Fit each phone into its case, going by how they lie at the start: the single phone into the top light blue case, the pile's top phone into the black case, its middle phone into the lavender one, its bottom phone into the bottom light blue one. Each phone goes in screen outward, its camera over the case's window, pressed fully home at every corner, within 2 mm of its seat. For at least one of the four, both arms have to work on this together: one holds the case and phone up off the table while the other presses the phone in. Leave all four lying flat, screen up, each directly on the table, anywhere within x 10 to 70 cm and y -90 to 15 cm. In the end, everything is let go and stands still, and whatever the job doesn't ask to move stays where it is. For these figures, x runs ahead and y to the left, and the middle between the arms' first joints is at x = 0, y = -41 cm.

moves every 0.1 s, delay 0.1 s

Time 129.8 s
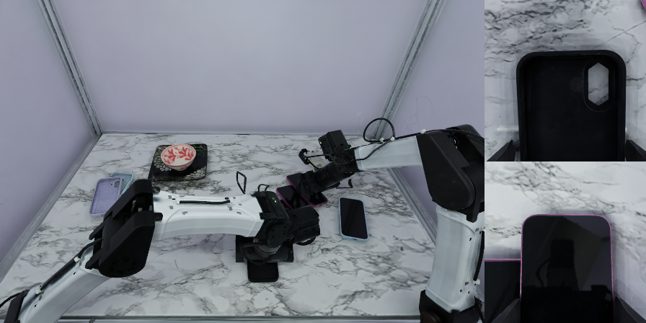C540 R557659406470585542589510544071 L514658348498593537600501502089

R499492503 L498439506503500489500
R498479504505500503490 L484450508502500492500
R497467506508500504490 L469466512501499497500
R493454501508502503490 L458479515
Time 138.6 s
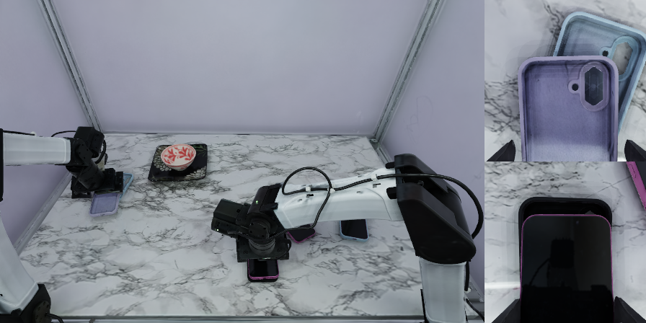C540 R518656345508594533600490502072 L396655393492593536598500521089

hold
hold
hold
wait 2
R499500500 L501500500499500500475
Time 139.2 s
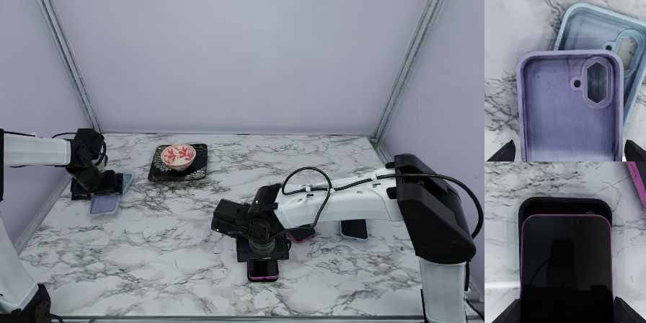C540 R518656345508594533600490502072 L396656392492593536598500521089

R499500501 L501499500499500500475
R499500503501500501490 L501500500499500500485
R498500504 L500500500499500500491
R498501506502500502490 L500500500499500500491
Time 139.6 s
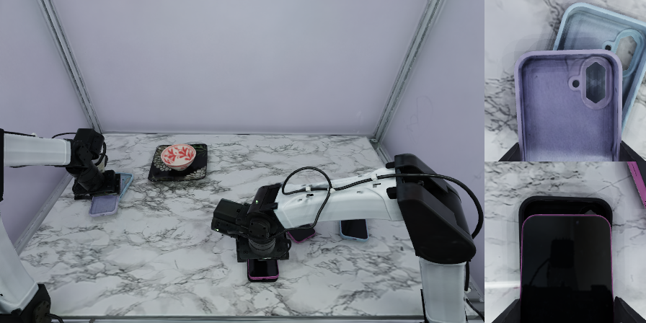C540 R518656345508594533600491502072 L396656392492593536598500521074

R498501508503500503490 L500500500499500500491
R498501510503500503490 L500496501501500500490
R500502511503500503490 L500492501
R502502512503500503490 L501481503505500500490
R503502511503500503490 L502470505509500500490
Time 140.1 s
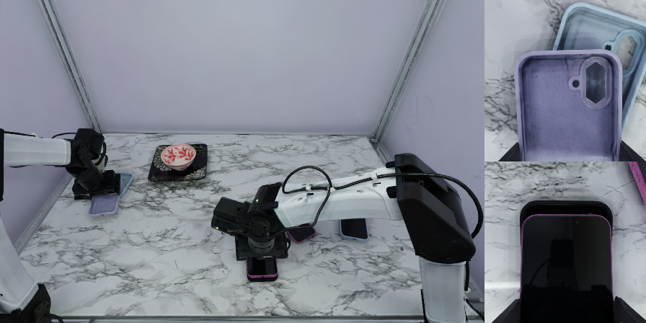C540 R517656346507594534600492502072 L396656392492593536598500521074

R504502508503500502490 L512467502508497500490
R504501506 L520466499506495500490
R504501505 L526474495503492500490
R504501505 L525482492500490500490
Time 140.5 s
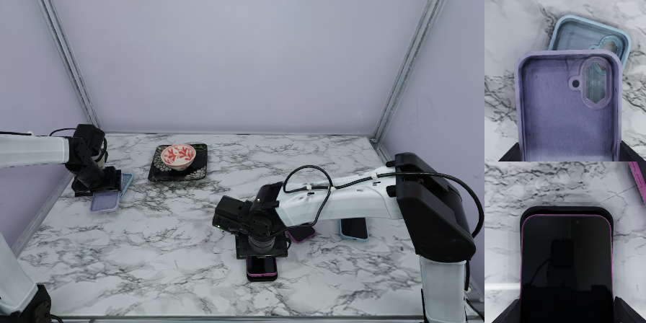C540 R517657347506594534600493502072 L400651392493592538598499521074

R504501505 L518485493500489500490
R504501505 L513485494500490501490
R504500504 L511485497501491501490
R504499502 L510486499502493501490
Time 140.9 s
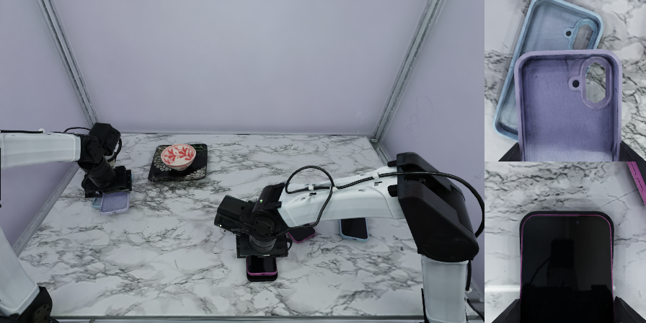C540 R517657348504593535600495502072 L407649389491594534596499526074

R504499501 L509488500502494501490
R503499501 L507489500502495502490
R503499501 L506489501502495502490
R503499501 L506490501502495502490
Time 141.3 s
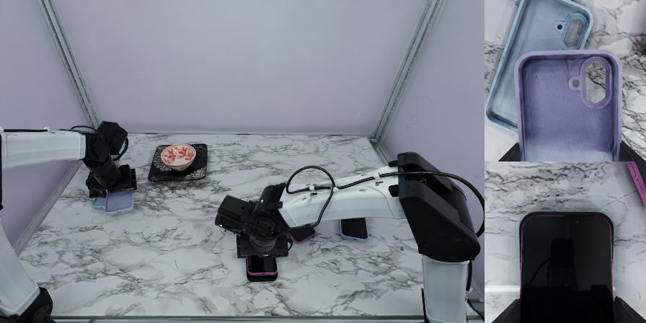C540 R517657348503593536600496502072 L410648388491594533596499529074

R503499501 L505491501502496502490
R502499501 L505492500502496502490
R502499501 L505493501502497502490
R502499501 L505493502502497502490
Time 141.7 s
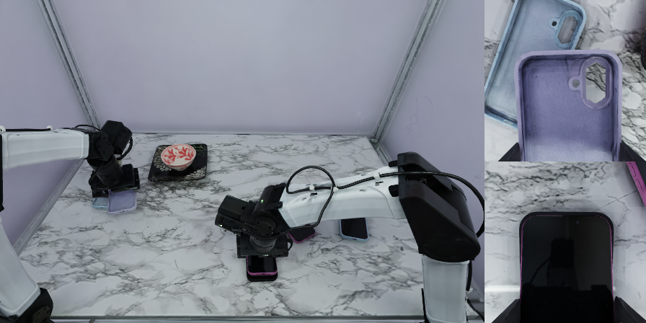C540 R517657348503593536600496502072 L413647388490594532595500531074

R502499501 L503493503502497502490
R502499501 L501493504502497502490
R502499501 L499494503502497502490
L499494503502498502490
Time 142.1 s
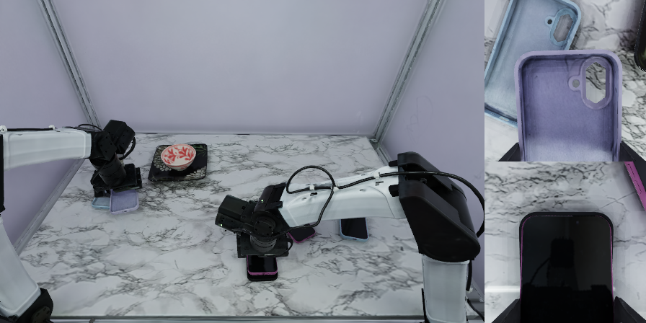C540 R517657348504593536600495502072 L414647388490594532595499531074

L499495503502498502490
L499495503502498502490
L499495503502498502490
L499496502
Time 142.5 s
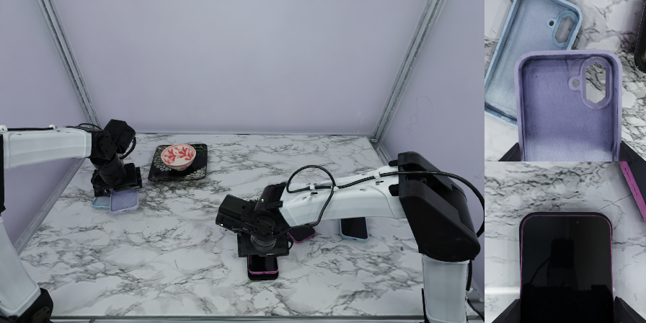C540 R518657349504593537600495501072 L414646388489594533595500532074

R499500498 L499498501
R499500498
R499500498
R499500498
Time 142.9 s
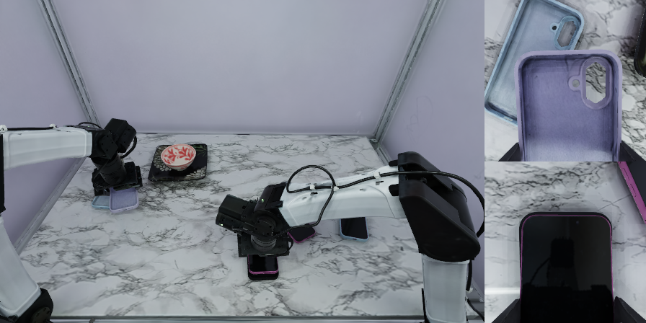C540 R518657349505593537600495501072 L413646388487593533594501533074

R499500498
R500500498499500499515
R500500498499500499515
R500496498499500499513
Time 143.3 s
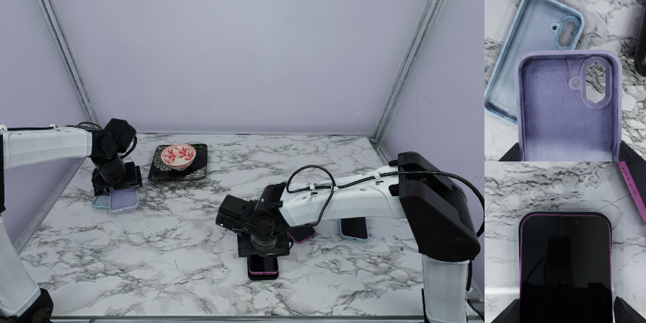C540 R519657348506593536600494501078 L413646388487593533594501533074

R496492499
R494481500
R494472500
R495472499
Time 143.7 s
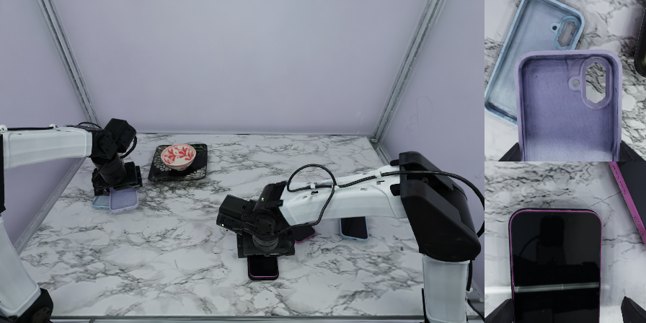C540 R520655348508593536600491501085 L413646388487593533594501533074

R497477497500500503500
R497487497
R495494498
R492498499500500503460
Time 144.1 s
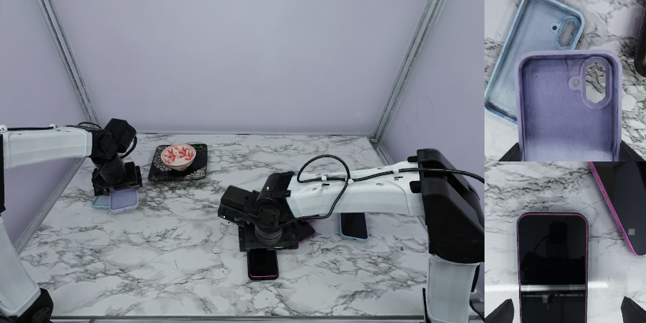C540 R521649347508593536600491501085 L413646388487593533594501533074

R489498500501500504460
R487502501501500505460
R487506502501500505481
R488513503501500505487
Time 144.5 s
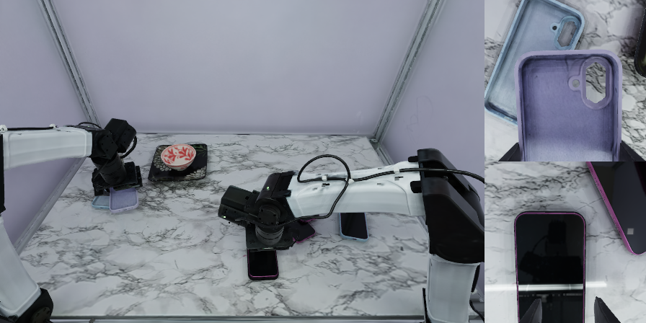C540 R521649347508593536600491501036 L413646388487593533594501533074

R490519502501500504500
R493524500
R495525499
R494523499
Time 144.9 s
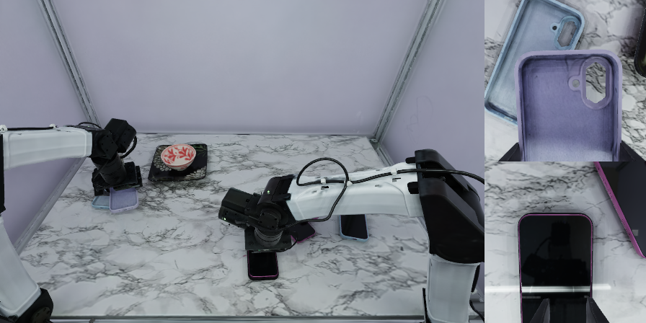C540 R520651348505593537600494501029 L413646388487593533594501533074

R494522500
R494522500
R495522499
R496523499
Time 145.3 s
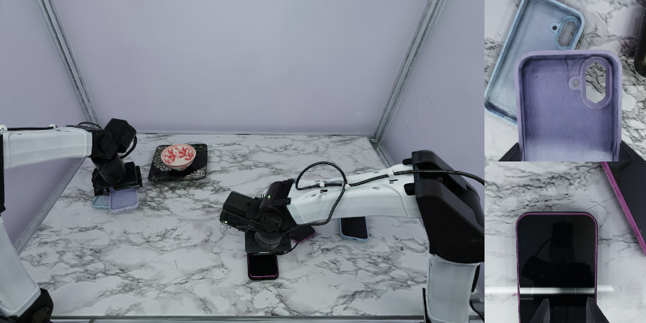C540 R520654348504593537600496501029 L413646388487593533594501533074

R496524499
R497524499498500498500
R498524498
R498521498
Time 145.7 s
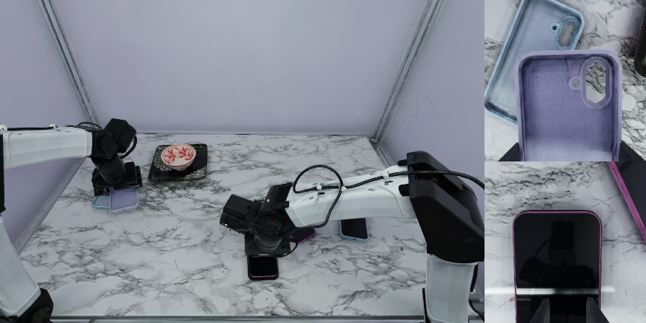C540 R520656348504593537600495501029 L413646388487593533594501533074

R498518498
R498517498
R498517498
R498517497
R498517497
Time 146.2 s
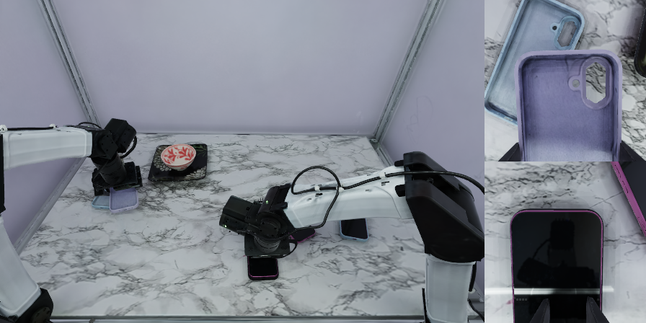C540 R520657348504593537600495501029 L413646388487593533594501533074

R499516498
R499515497
R500513497
R501510497
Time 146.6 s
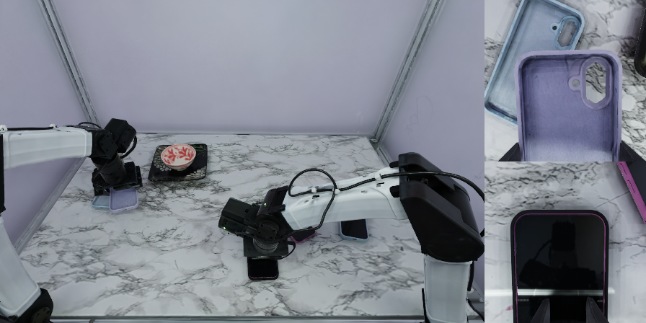C540 R519658348504592538600495501028 L413646388487593533594501533074

R501510497
R501510497
R501510496
R501510496
R501510496
R501510496
R501510496
R501510496
R501510496
R500506497498500500500 L502500496
R499502497498500501500 L504500493501499500490
R497489498500500505500 L513500484501497500490
R495477499501500508500 L519501476500494500490
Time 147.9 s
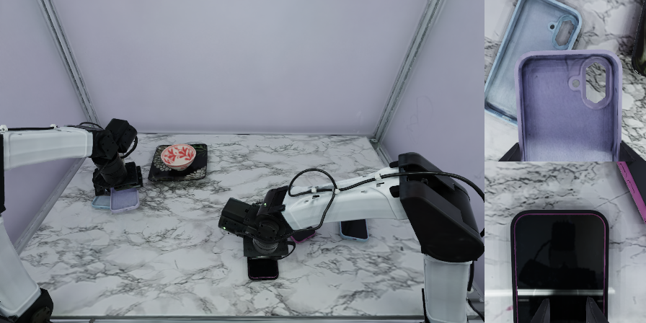C540 R519658348504592538600495501028 L415646388488593533594501533074

R496467507503497511500 L526502472500491500490
R497458514504495513500 L528503472500488501490
R502458526505490513500 L529506476499485502490
R507463537505486512500 L529508479499484503490
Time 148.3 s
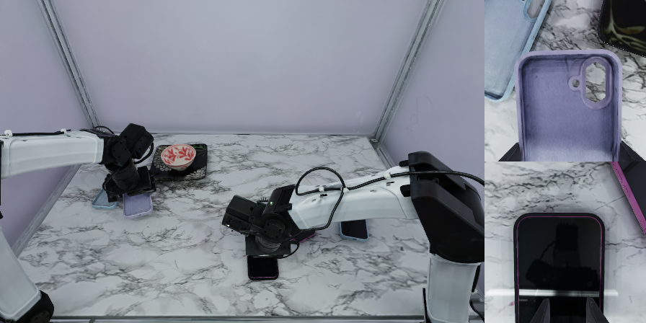C540 R520656350499592539600500502028 L427645382489593534594498535074

R511472543505483509540 L529508484499484504490
R511479542505480507540 L530508491499484504490
R510479540506478507540 L530509493499484504490
R509477538507476508523 L529508492499484504490
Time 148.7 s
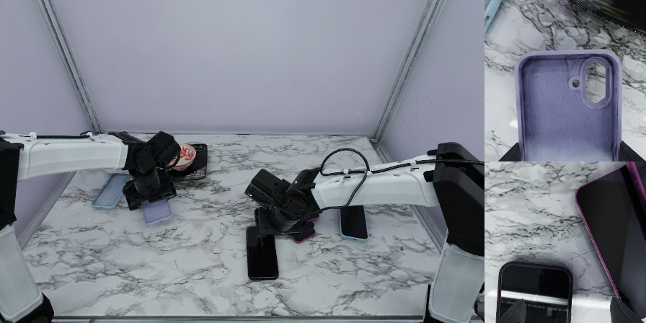C540 R527653363492591540599504511070 L440646378487594533590497543074

R512475538507478508517 L529509491499484505490
R513475537507480509506 L529509490499485506490
R515477534507482508500 L529509491499485506490
R517479530507483508500 L527509490499485506490
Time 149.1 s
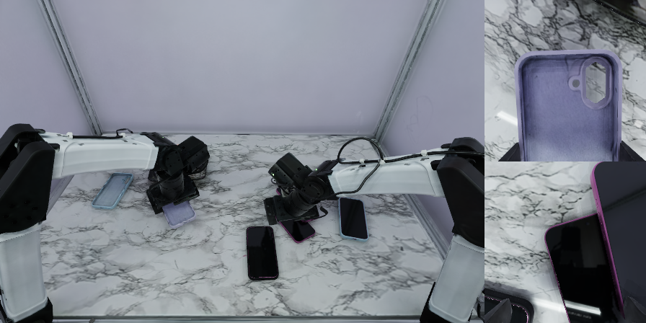C540 R535654374485590540597506525089 L455647376485594531585496552074

R514478525507484507500 L526509490499485506490
R511477522508485508500 L526509490499485507490
R506475519508486508500 L524509490499486507490
R504475517508486508500 L522509490499487508490
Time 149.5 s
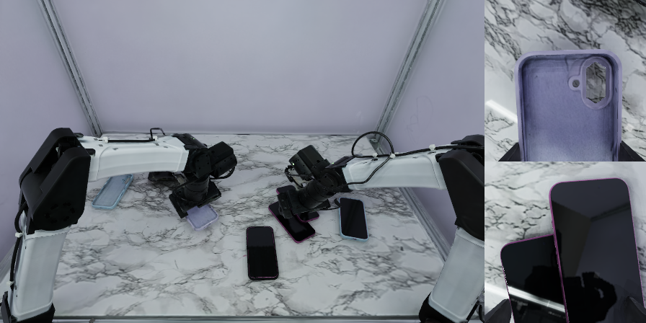C540 R544656381480590539594506533089 L469649375483594530580495560074

R502475516508488507500 L513509489498488509490
R501476514507490507500 L507508489498488510490
R500477512507492507500 L501509490498489510490
R499478511507493507500 L499510491498490509490
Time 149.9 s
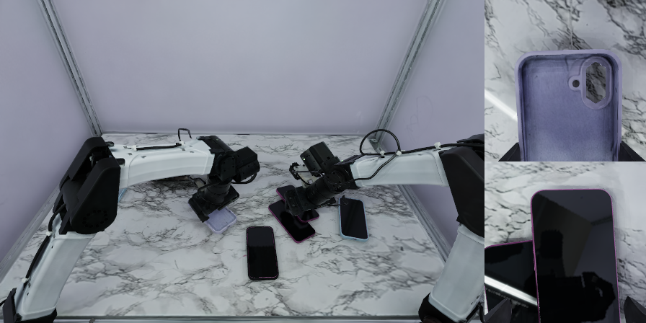C540 R547656384476589538592508539089 L480650373481594527574495567074

R499480510507494506500 L498511493499492509490
R498480510506495506500 L498513495499493508490
R497480511506496506500 L496514496500496508490
R497481511506497506500 L495514496500497507490
